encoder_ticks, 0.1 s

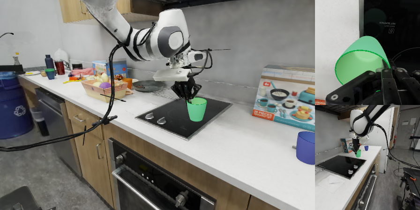R joints 3 27 -7 -98 -5 140 -1, 732 -49 103, 25 -12 -96, -1 99 -12, 4. Camera 159 -368 350, 71 60 -37, 65 -76 -1
2087,2359,1971,930,1993,3646,2042,4

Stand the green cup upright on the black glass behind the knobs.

2115,2438,1977,1047,1992,3598,2082,0
